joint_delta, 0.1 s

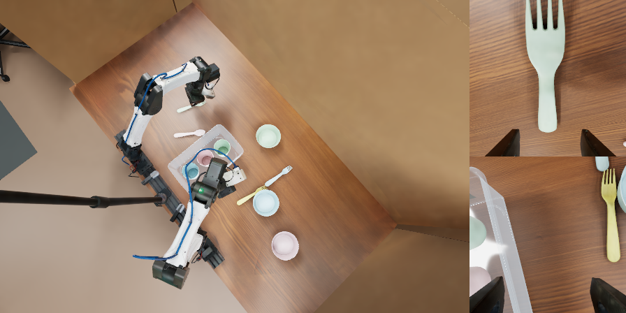R joints 29 71 63 -59 13 40, 261 -151 187, 44 -2 -90, -24 -97 -10, 60. L joints 1 135 113 -88 -8 21, 373 279 61, -34 12 -93, -33 -94 0, 40. Camera 204 -263 1168, 14 17 -98, 77 -64 0

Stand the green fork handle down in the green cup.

R500500500500500500501 L501519519499505508501
